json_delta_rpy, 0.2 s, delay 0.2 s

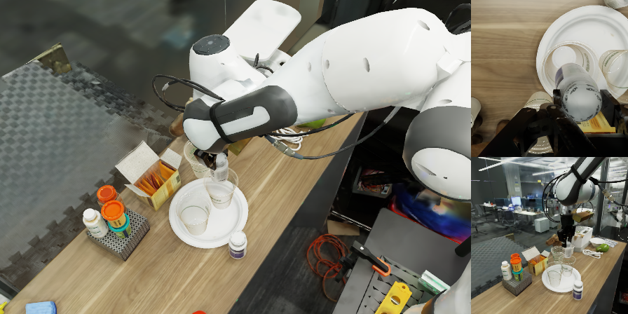R 599 -46 202, -1 0 -100, 0 100 0, 39. Camera 242 396 978, 34 -49 -80, -82 -57 0

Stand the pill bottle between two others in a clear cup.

{"arm": {"position": {"x": -1.4, "y": 0.2, "z": -24.1}, "rotation": {"roll": 0.0, "pitch": 0.1, "yaw": 0.1}, "grip": 0.00}}
